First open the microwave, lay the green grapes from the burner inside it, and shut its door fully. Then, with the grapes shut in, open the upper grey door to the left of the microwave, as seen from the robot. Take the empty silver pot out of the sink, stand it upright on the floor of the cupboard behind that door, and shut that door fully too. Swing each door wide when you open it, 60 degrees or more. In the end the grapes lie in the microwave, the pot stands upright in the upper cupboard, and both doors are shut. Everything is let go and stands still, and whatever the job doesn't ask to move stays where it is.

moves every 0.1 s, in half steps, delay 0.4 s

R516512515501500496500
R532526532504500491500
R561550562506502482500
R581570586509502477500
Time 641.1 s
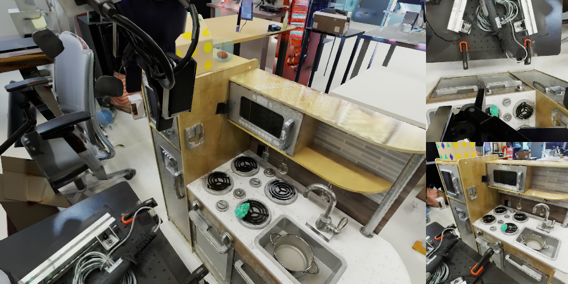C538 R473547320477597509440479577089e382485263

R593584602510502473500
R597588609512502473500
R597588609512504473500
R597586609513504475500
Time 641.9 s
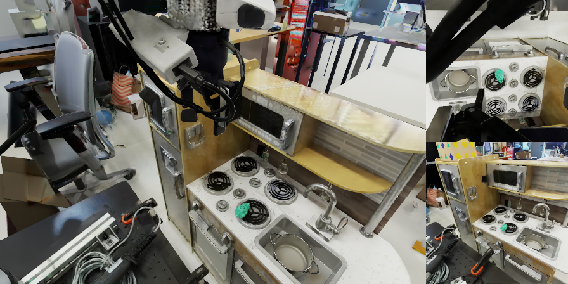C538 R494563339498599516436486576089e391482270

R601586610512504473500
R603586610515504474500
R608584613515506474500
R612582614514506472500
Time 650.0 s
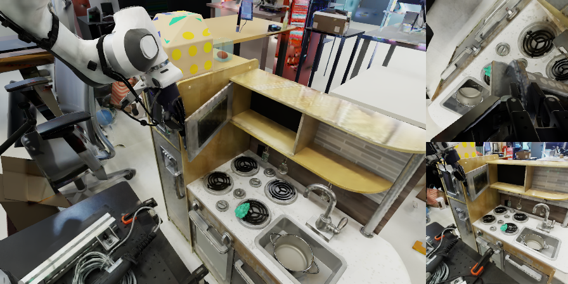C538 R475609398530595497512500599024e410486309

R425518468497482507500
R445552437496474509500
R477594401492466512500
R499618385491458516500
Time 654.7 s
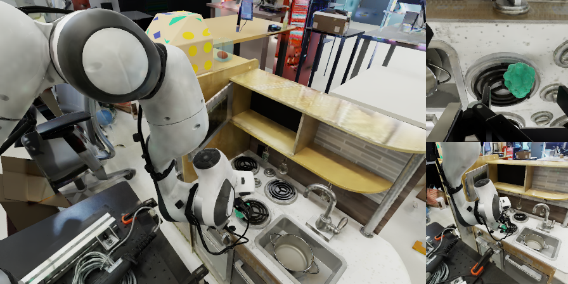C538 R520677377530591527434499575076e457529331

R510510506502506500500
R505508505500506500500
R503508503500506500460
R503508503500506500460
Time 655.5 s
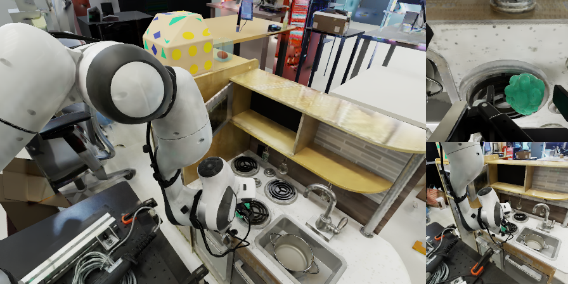C538 R523685380531591527436500577065e459539334

R502400502502504500460
R500352500502504502460
R498320502506504501490
R495304503508502500490
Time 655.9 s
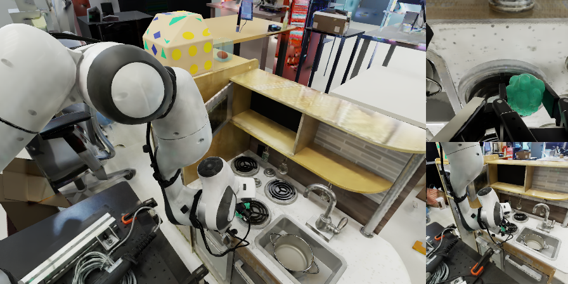C538 R524685381532591527436499577045e459538334

R495302507514502497490
R494310510518500496490
R495320515520500496490
R499330521521498493490
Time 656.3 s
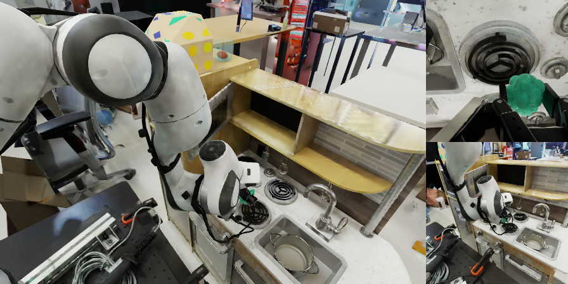C538 R528668385535589531437497578045e457527330

R511354530519498492490
R519378539519498492490
R530414553516500490490
R544440566514500491490
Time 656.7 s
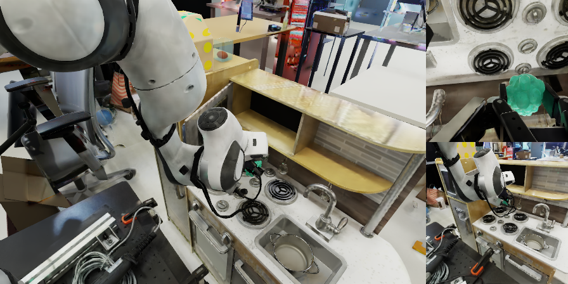C538 R531639391538583541437490577045e453511319

R562472584514500489490
R574494600516502488490
R587518612515502486490
R595534620515502484490
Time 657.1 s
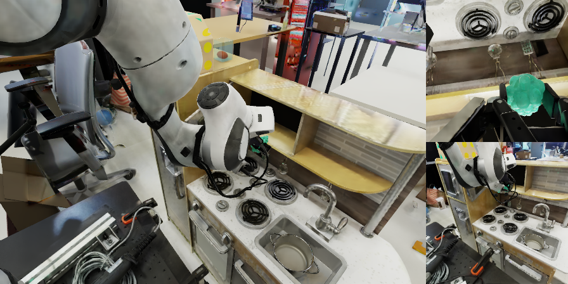C538 R535620398543576550436486576045e450505312

R591542611513502485490
R587546601513500485490
R568546573509500488490
R552544548506500488490
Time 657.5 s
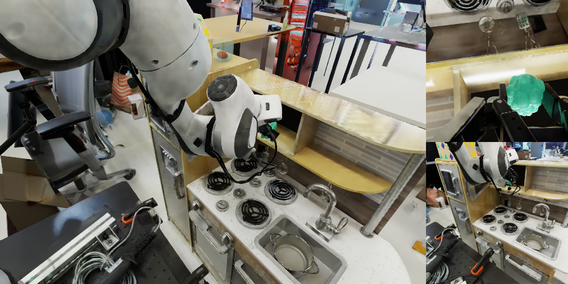C538 R544617411547570554436485575045e453511317

R537534528504500491490
R525522519503500493490
R516512515
R512504509
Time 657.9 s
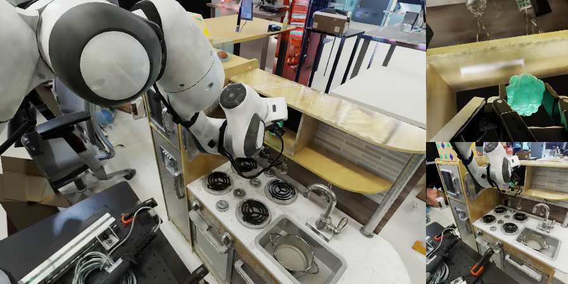C538 R554623423550565557436484575045e458524326

R510502508501500496518
R508504506502500498518
R507504505502500498518
R505506505502500498512
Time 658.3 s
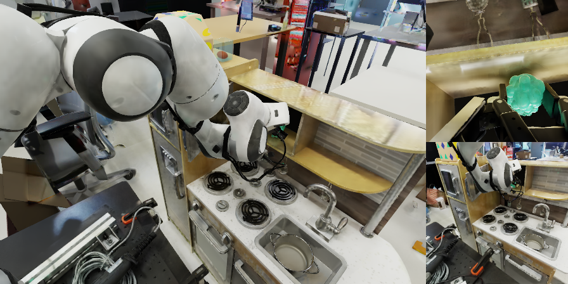C538 R557627425551564557435485575045e460530328

R505506503
R503504503
hold
hold
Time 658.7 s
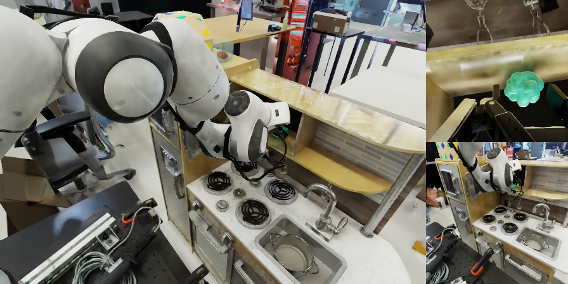C538 R557626426552563557435485575061e460531328

hold
hold
hold
hold
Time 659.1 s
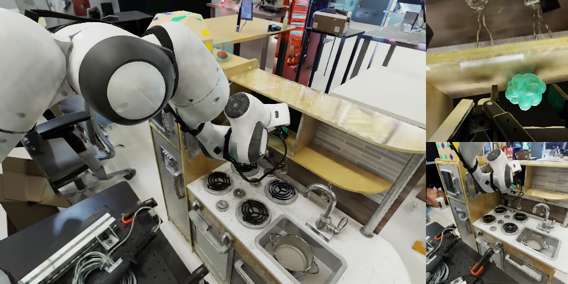C538 R558627427552563558435485575062e460532329

hold
R486492485
R473484473
R445470449
R422456426
R399436408491502506500
R384420397483504508500
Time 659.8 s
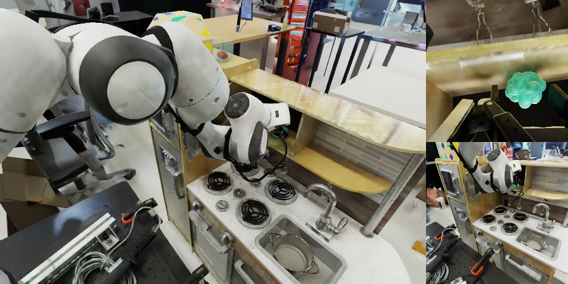C538 R558627427553562558435485574062e460531329

R370396390474504510500
R359382384464504514500
R350378382459506519494
R343376380460506521494
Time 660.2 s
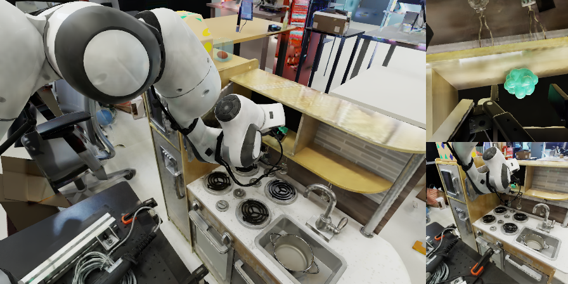C538 R552622420554561559434486574062e455523328

R337384385467510528485
R332396392475514534491
R330412409489520543469
R326420429501526551477
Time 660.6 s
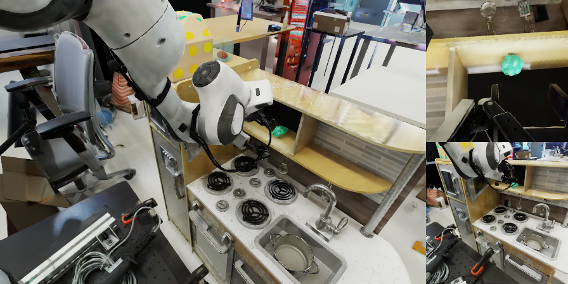C538 R539605409553569549436494577058e440502320

R324436456512528555460
R323446479517528556466
R328466512515522546475
R337480539512516536484
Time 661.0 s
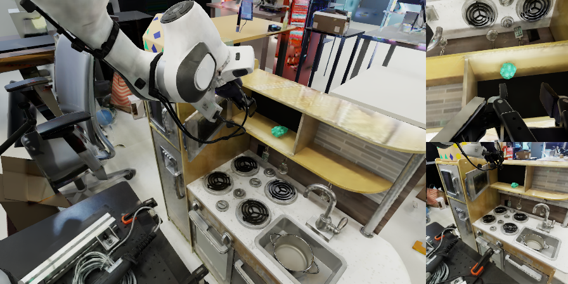C538 R520589399545581538445491583040e421486303

R349502567508512525493
R359520583502508520500
R396552567499504515500
R432580544498504509500
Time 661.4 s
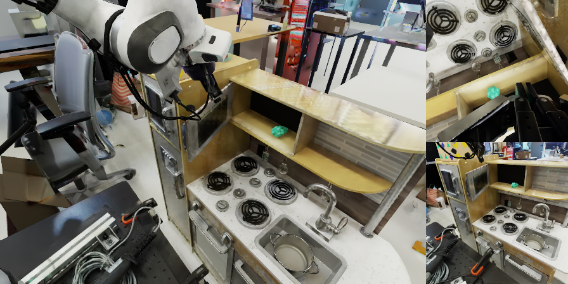C538 R497580399529587541461471587004e410482291

R477600517497504505500
R502610500
R525586484
R539554475498502498500
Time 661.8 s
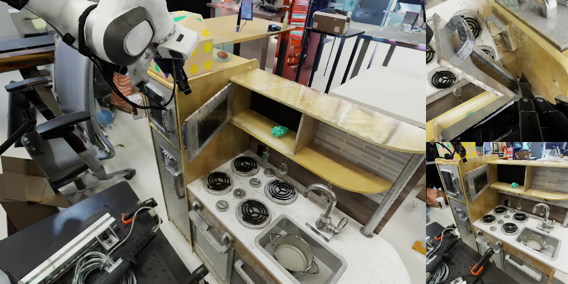C538 R477582411521587544465465587000e408482292

R559522462497498497500
R572500455497494495500
R593492448493490489500
R610492444491484486500
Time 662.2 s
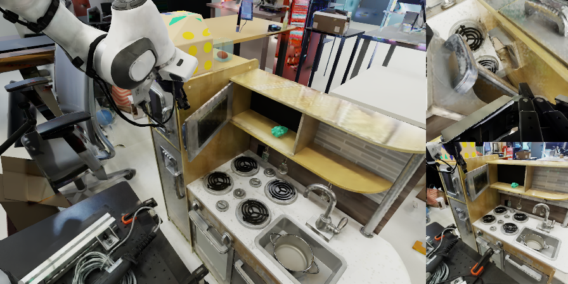C538 R477596412521588543467465588000e412483300

R626498449486482483500
R638502456484478483500
R646506473482478486500
R649508489482476486500
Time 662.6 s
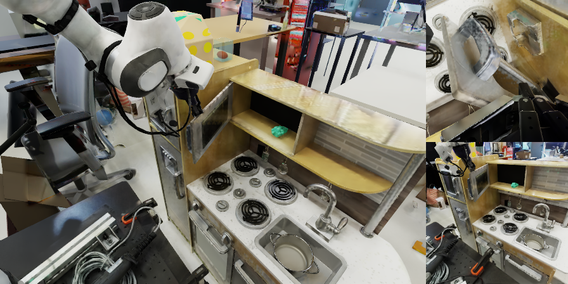C538 R489597406523588542464468588000e415484301

R652508511483476487500
R654510527483476489500
R645510543484476493500
R639512553486478493500
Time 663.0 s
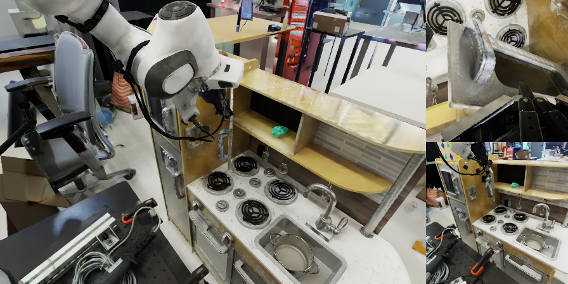C538 R510596399529587539453477585000e420486303

R617512554489480496500
R596512552491484498500
R572510545492488500500
R556506541494490499500
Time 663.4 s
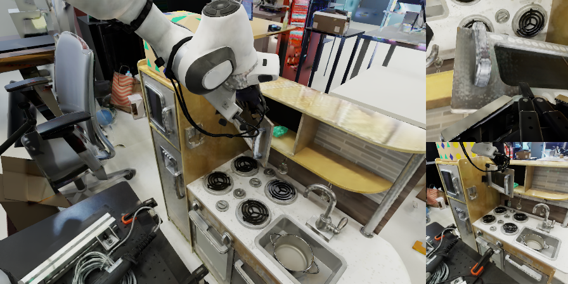C538 R531596401531588536443487581000e430492311

R538504530494492501500
R527504519494494501500
R516502509495494503500
R511500502497496503500
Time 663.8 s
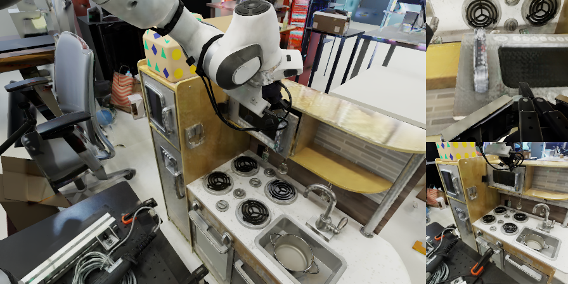C538 R545597407532588535438491578000e438499317

R511500502
R511500502
R511500502
R511500502
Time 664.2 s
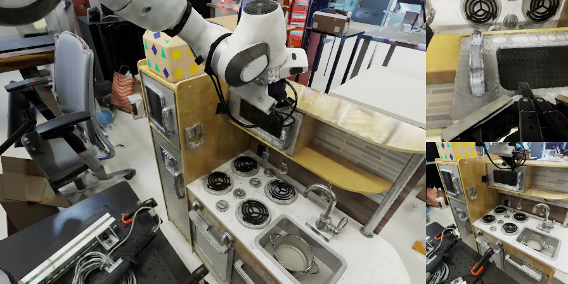C538 R548598410531589535436492576000e441502320

R511500502
R511500502
R511500502
R511500504
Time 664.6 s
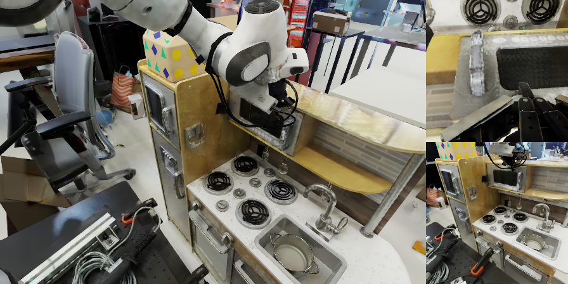C538 R548598410530589535436492576000e441502320

R511500504
R511500502
R511500504
R487500495497500497500
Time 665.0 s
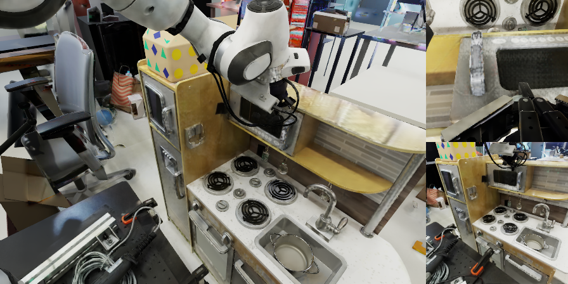C538 R548598410528589535435491576000e442502319

R460500488495498495500
R410502473493498495514
R359502458491498496507
R318500439487500499510
R296494423487502499500
R289492412488502501510
R288492405490502500505
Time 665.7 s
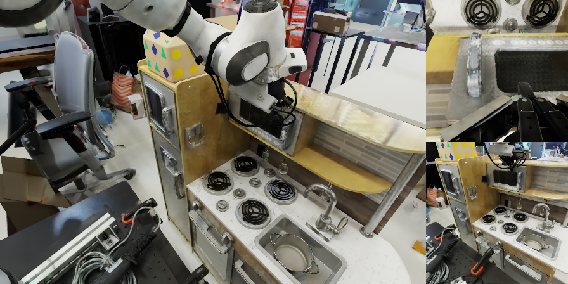C538 R545599410529589534433494574006e440501319

R290496404490502500509
R292498406492502502500
R294502422494502501509
R297504437497500503505
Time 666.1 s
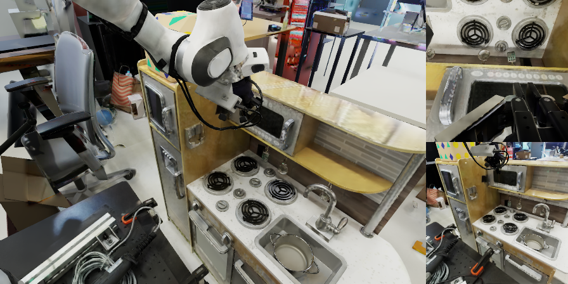C538 R521599407530591528431501572015e428492313

R300508461501498504512
R305512481501496506508
R310518504505494505515
R318522521505494505509
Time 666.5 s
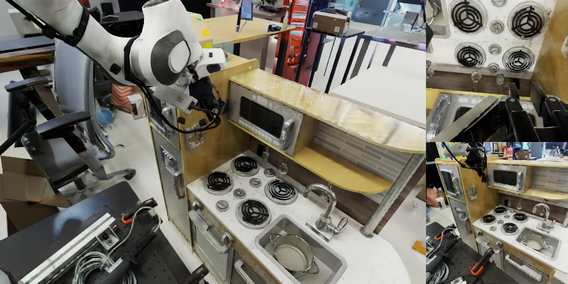C538 R495599400531592523430506571025e416485302

R329524535507492505515
R339526543509492504508
R387528542509496504508
R429532541507498503500
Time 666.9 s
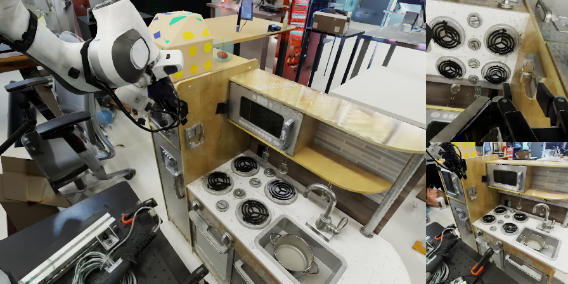C538 R469601402529593525426505567040e409482296

R480536537
R510536543
R527538547
R536538549
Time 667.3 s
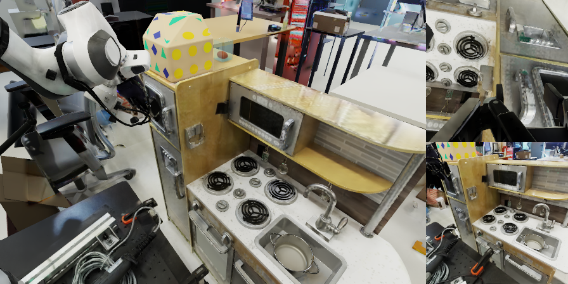C538 R448603411526592530422502563052e407483298

R537536545
R536532539
R525526527
R516520517
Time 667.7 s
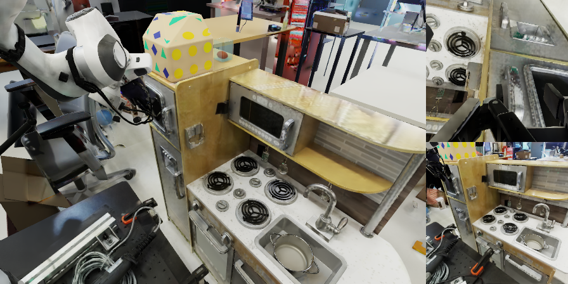C538 R449607419525592531422501562052e410485306

R507514505
R502510498
R498506490
R497506488
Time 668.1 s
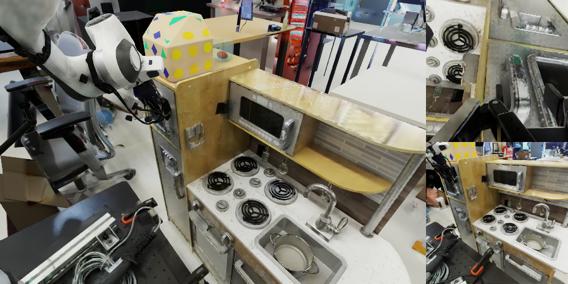C538 R454610426525592530423500564052e414488313

R497506486500498500460
R497508486500498500460
R497508486500500500460
R497508486500500500460
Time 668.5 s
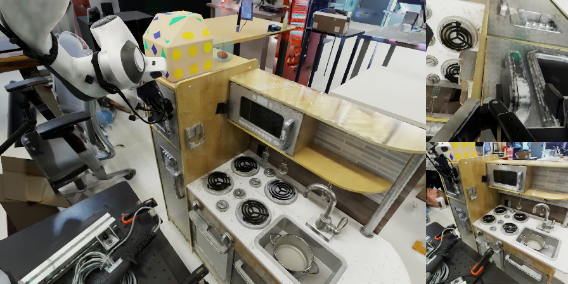C538 R455612428525592530423500564052e415489316

R479506478499502504468
R455504475496504509477
R425504460491508516478
R397502445486514522478
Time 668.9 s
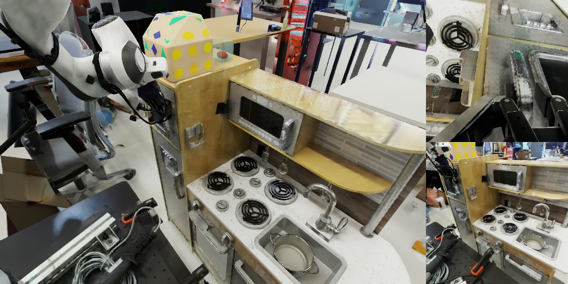C538 R457612428526592530423500564028e415489316

R380502439485512524490
R371502437485510524490
R383502446490504519490
R400502455493500514490
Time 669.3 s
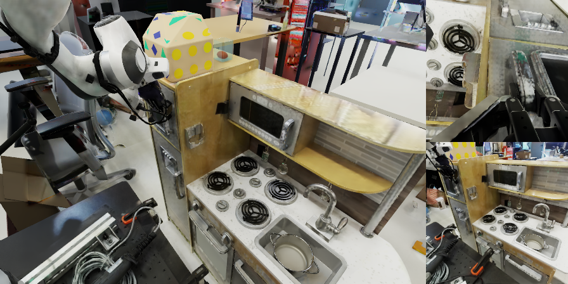C538 R456612426524593528426499567022e415489315

R420502465496498509490
R436504469495496507490
R445504474497496505490
R447506473497496505490
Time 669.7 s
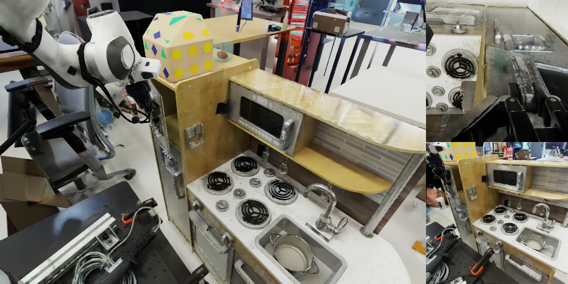C538 R446612422517596521432496573024e412487312

R447506475497494505514
R447508475497494505514
R446488471493492506514
R454470467489492507508
